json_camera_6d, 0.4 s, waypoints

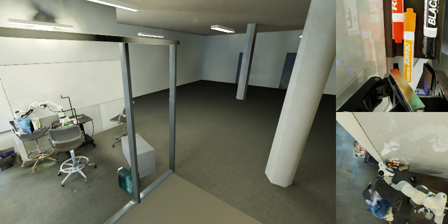R -3179 254 3525, -29 75 60, 67 60 -43, 37. Camera 1611, 0 -94 -35
{"arm": {"position": [-3.179, 0.254, 3.525], "rotation": [0.680, -0.279, 0.678, 0.673, 0.603, -0.428], "gripper": 0.037}}

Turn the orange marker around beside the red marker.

{"arm": {"position": [-3.189, 0.265, 3.529], "rotation": [0.674, -0.258, 0.692, 0.673, 0.600, -0.432], "gripper": 0.036}}
